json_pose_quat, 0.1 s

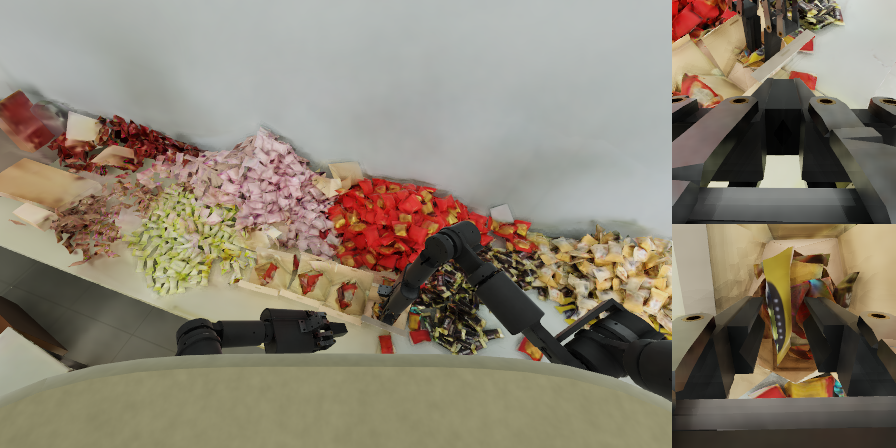R 455 -149 59, 2 17 -98, 94 -35 -4, 28. L 371 -15 153, 25 -72 -64, -94 -33 0, 0. Base. Camera 119 -1 865, 64 -1 -77, 0 -100 1
{"right": {"position": [0.455, -0.149, 0.059], "rotation": [0.065, -0.820, -0.566, -0.060], "gripper": 0.028}, "left": {"position": [0.371, -0.015, 0.153], "rotation": [0.244, 0.738, -0.525, 0.346], "gripper": 0.000}, "base": [0.000, 0.000, 0.000]}

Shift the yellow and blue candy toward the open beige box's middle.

{"right": {"position": [0.454, -0.149, 0.058], "gripper": 0.001}, "left": {"position": [0.371, -0.014, 0.153]}}
